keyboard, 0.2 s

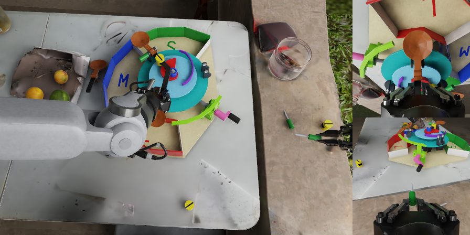R 383 771 246, -79 58 19, 23 0 97, 13. L -35 729 371, 22 73 65, -95 0 32, 14. Camera 896, 0 93 37, 100 0 0

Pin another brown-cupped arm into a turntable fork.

R> x13 L> f4 x14
